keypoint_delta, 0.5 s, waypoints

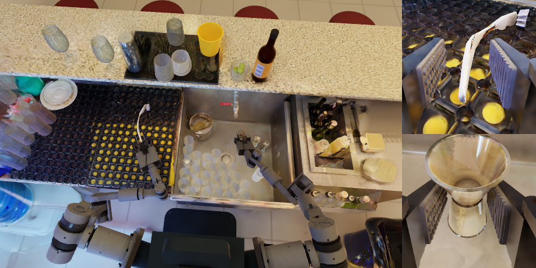R 271 1479 615, -2 64 77, 100 -1 3, 33. L -307 1180 484, -42 29 86, 90 -1 44, 35. Camera 1602, 1 92 39, 100 -1 0

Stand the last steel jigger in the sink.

R549550468511505496500504494 L500500500504500502496500498
